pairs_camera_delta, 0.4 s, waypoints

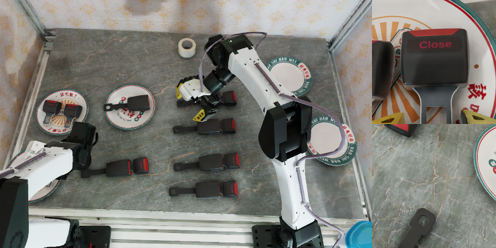R 7 -52 799, -66 59 46, -57 -80 21, 80. L -419 123 808, -77 15 62, 16 -90 41, 34. Camera 839, 2 -40 -92

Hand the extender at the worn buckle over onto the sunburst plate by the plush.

R: position x=+0 y=+0 z=+0 grip=+1 | L: position x=+22 y=-34 z=-61 rotation rx=+0.0 ry=-0.7 rz=-1.7 grip=+4
